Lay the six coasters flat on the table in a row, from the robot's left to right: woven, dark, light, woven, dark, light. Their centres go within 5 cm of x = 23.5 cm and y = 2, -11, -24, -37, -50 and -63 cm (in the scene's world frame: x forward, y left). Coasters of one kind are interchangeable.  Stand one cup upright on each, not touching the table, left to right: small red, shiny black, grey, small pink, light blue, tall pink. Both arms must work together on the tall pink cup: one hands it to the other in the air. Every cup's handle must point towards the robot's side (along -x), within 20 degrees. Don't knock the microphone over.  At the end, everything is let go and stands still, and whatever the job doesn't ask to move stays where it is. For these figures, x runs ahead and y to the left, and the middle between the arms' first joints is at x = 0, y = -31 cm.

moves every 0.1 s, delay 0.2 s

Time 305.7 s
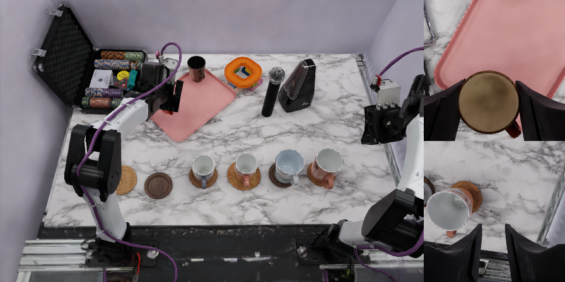C561 R613689358492588547598498519030 L465716405520568571595504469064

L479507456501511502490
L479509455500512502490
L479510453500512502490
L480511453500512502490
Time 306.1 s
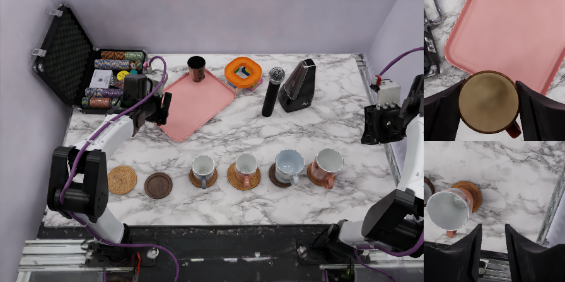C561 R613689358492588547598498519030 L457715393524566571593506463064

L481512452499512502490
L482513451498513502490
L483516450497513502490
L483519447496514502490
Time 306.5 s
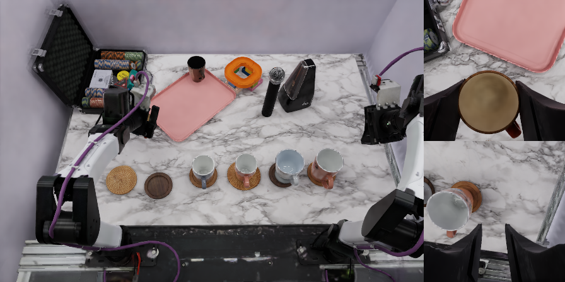C561 R613689358492588547598498519030 L449713382527563573590509458064

L484522444494514502490
L486523444494514501490
L487524443493515500490
L490525444493515499490
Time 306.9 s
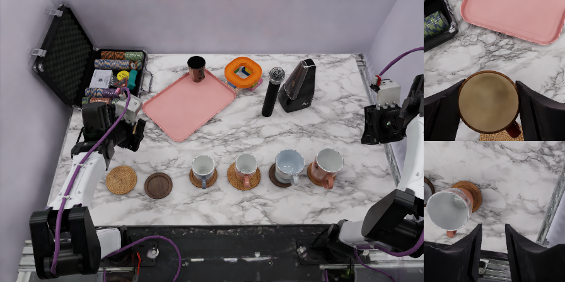C561 R613689358492588547598498519030 L440711371530561574587514453064

L493526446492515499490
L501526454492514497490
L508532461492514496490
L511536467492512495490
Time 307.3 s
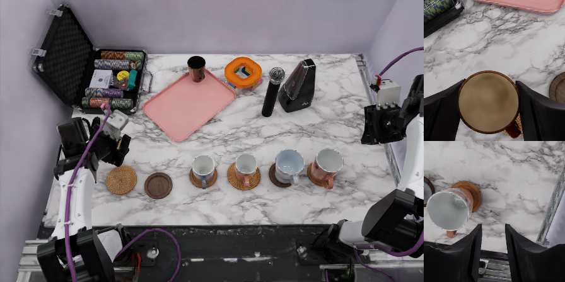C561 R613689358492588547598498519030 L430711360531561573584519449064

L512538471492511494490
L511534474493509494490
L512528478494508494490
L512527479494507494490
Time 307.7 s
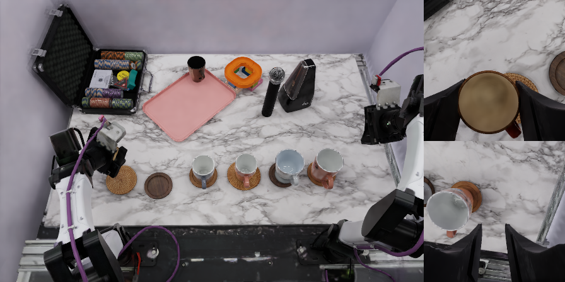C561 R613689358492588547598498519030 L428716354534563570581519444064

L513527479494507493490
L512526479494506493490
L512526479494506493490
L514524481494506492490
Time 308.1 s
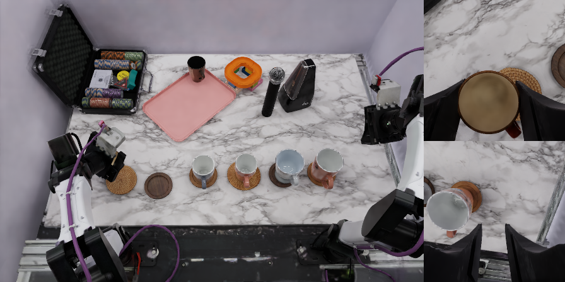C561 R613689358492588547598498519030 L427718352535563570579520442064

L516522482494506492490
L517521483493505492490
L517520484493505492490
L517520484493505491490
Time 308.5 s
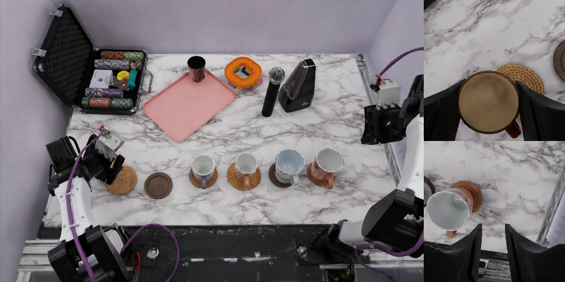C561 R613689358492588547598498519030 L426719351535563570578522442064

L517520484493505491490
L515518485493504492490
L510512490495502494490
L505505495497501497490
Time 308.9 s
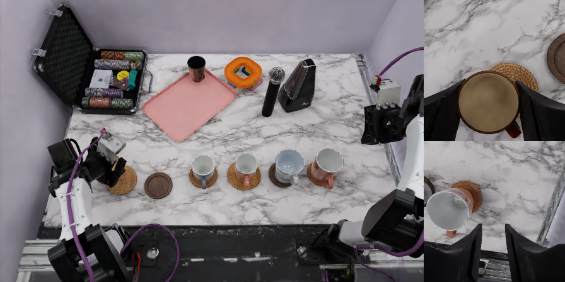C561 R613689358492588547598498519030 L428722349539563567577517439064

L502501499
hold
hold
hold
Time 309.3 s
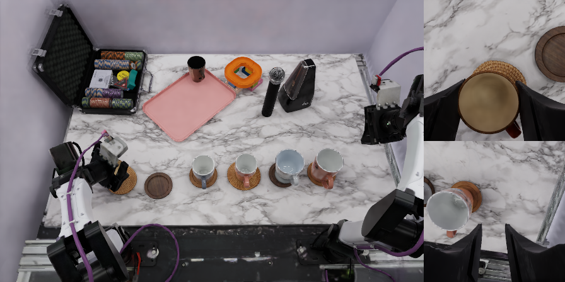C561 R613689358492588547598498519030 L431725347542564564577512437064

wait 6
L500505499497500498490
L501512498494500497490
L501516496491500495490
L502515496491500495490
L501509498494500497490
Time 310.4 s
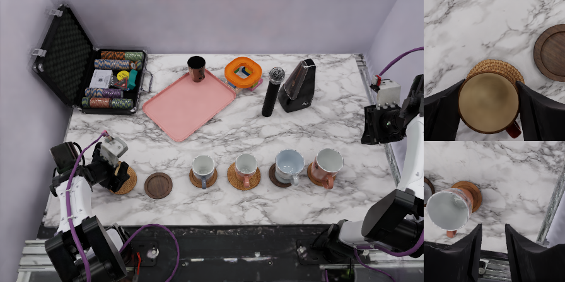C561 R613689358492588547598498519030 L431727346544566561577507437064

L500503499497500498490
hold
L499498501
L499498501500500500521
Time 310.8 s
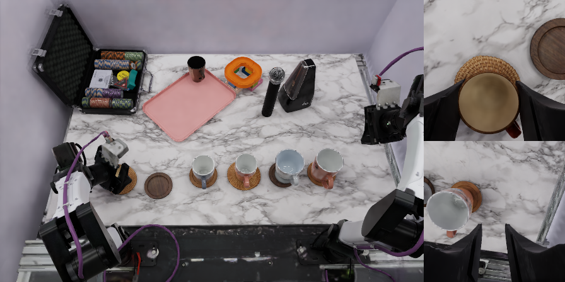C561 R613689358492588547598498519030 L432731345547568557577500437064

L499498501500500500521
L499498501500500500520
L499498501
L499498500
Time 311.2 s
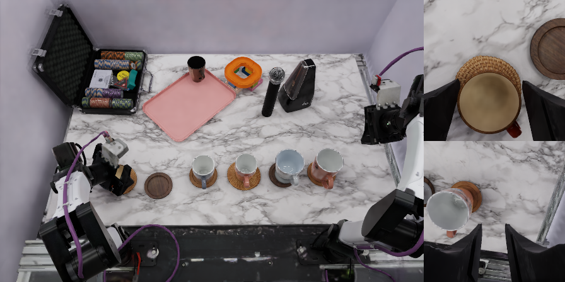C561 R613689358492588547598498519030 L432731345547568557577500437082

hold
hold
L500495500502500501500
L499489501505500503500
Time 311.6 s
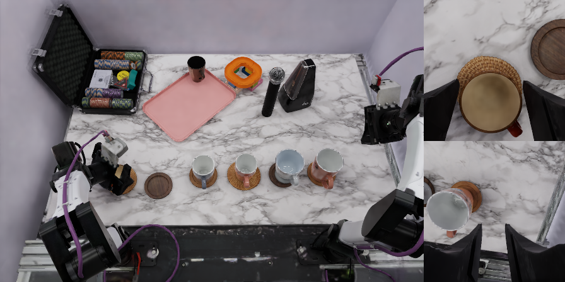C561 R613689358492588547598498519030 L432730345547568557577500437083

L498474504512499507500
L497461506519499511500
L499454506523499512500
L502455505522500511500
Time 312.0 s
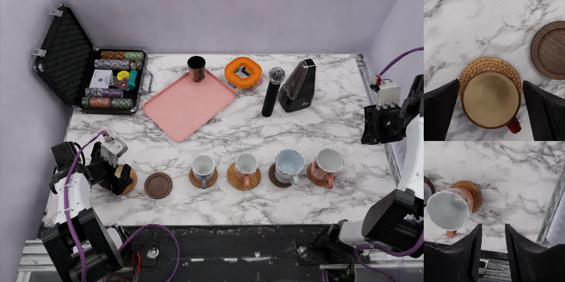C561 R613689358492588547598498519030 L431726346544566561577506437083

L518471506515500503500
L533486508509500496500
L540496510504500492500
L532504520501496492500
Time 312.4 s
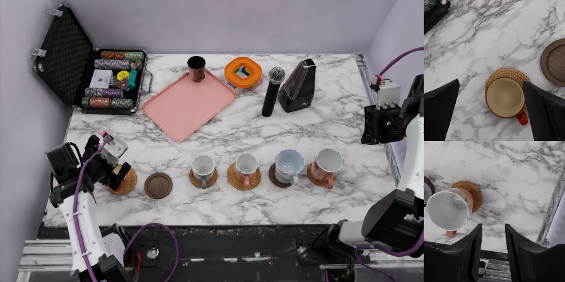C561 R613689358492588547598498519030 L432712349539554575574529440083

L520504532500492493500
L513503542501491494500
L511503547501491495500
L510497551504491496500
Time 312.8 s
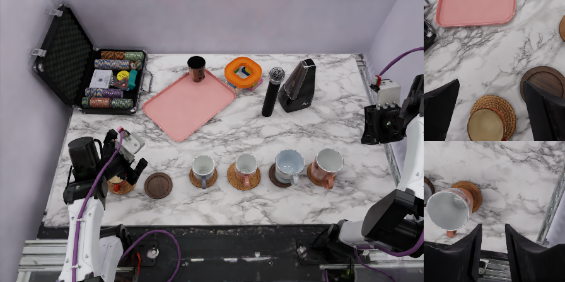C561 R613689358492588547598498519030 L446711353548550572572524435083

L510488553507491496500
L511479558510492497500
L512477559511492496500
L513478557510493496500
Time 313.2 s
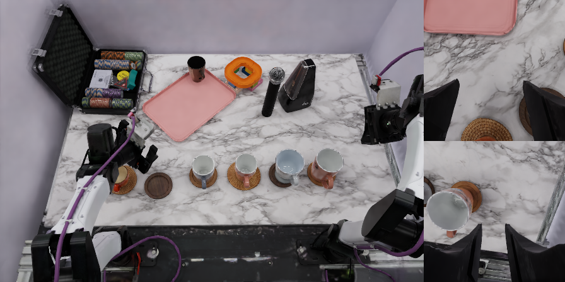C561 R613689358492588547598498519030 L452717363549553569575515435083

L515481556509493496500
L515481555509493496500
L516481554509493496500
L516482553509494495500
